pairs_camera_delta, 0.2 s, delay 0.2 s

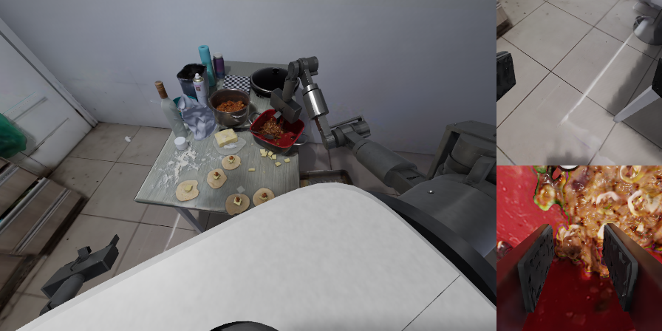R 179 -229 936, 1 46 89, -59 -71 37, 33. L -586 318 678, -34 -18 92, 89 -37 26, 94. Base. Head -27 55. Camera 715, 0 -57 -82

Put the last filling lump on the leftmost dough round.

R: position x=+23 y=-2 z=+13 rotation rx=+0.1 ry=+0.2 rz=+0.3 grip=+1 | L: position x=+0 y=+0 z=+0 | base forward=+0 left=+0 turn_left=-0.4
